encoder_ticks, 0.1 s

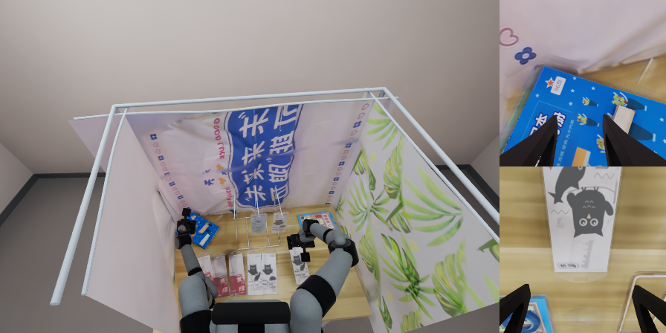R joints -66 37 -95 -65 -67 -40 -16, 414 -258 89, 6 1 -100, -5 100 0, 89. L joints 0 -1 28 -96 -30 35 -49, 576 341 106, 76 -15 -64, -19 -98 0, 38. Camera -117 -12 1316, 68 0 -74, -2 -100 -3
1295,2465,967,1310,1283,1592,1869,89,2049,2031,2366,956,1703,2450,1492,38

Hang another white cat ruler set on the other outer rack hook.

1328,2427,984,1376,1254,1559,1898,90,2049,2031,2366,956,1703,2450,1492,39
